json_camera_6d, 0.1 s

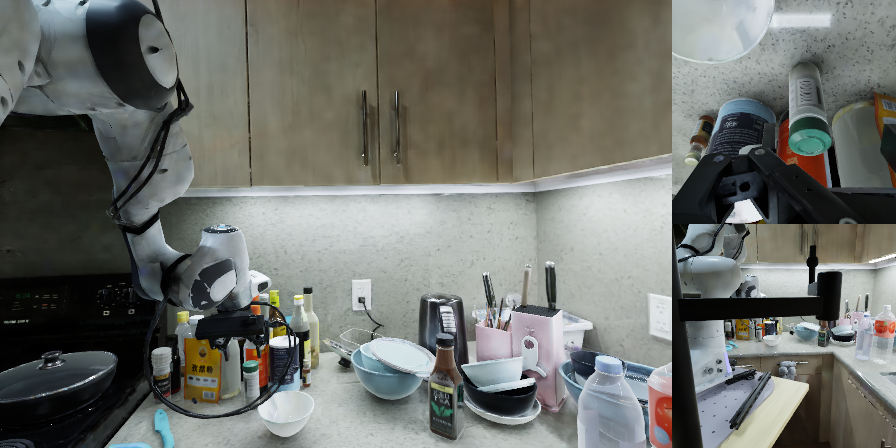R -226 323 798, 2 91 40, -99 6 -9, 72. Camera 477, -2 -100 0
{"arm": {"position": [-0.226, 0.323, 0.798], "rotation": [0.109, 0.401, -0.910, -0.994, 0.060, -0.092], "gripper": 0.072}}

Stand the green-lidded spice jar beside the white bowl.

{"arm": {"position": [-0.224, 0.328, 0.819], "rotation": [0.037, 0.447, -0.894, -0.999, 0.025, -0.028], "gripper": 0.071}}
